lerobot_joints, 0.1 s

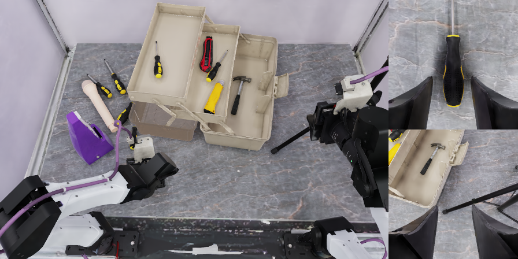R joints 11 40 57 -37 1 0, 248 -255 306, 92 17 -34, 18 -98 0, 46. L joints -48 70 25 -22 -35 -52, 197 192 21, 63 14 -76, 20 -98 -1, 46. Camera -169 17 962, 50 3 -87, 2 -100 -3
{"right_j1.pos": 10.5, "right_j2.pos": 40.2, "right_j3.pos": 57.1, "right_j4.pos": -36.6, "right_j5.pos": 0.5, "right_j6.pos": 0.3, "right_grip.pos": 51, "left_j1.pos": -48.4, "left_j2.pos": 70.3, "left_j3.pos": 25.2, "left_j4.pos": -22.2, "left_j5.pos": -34.7, "left_j6.pos": -52.2, "left_grip.pos": 52}

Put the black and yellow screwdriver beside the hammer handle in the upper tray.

{"right_j1.pos": 10.5, "right_j2.pos": 40.2, "right_j3.pos": 57.1, "right_j4.pos": -36.6, "right_j5.pos": 0.5, "right_j6.pos": 0.3, "right_grip.pos": 51, "left_j1.pos": -48.0, "left_j2.pos": 70.0, "left_j3.pos": 25.0, "left_j4.pos": -21.4, "left_j5.pos": -33.9, "left_j6.pos": -51.5, "left_grip.pos": 52}
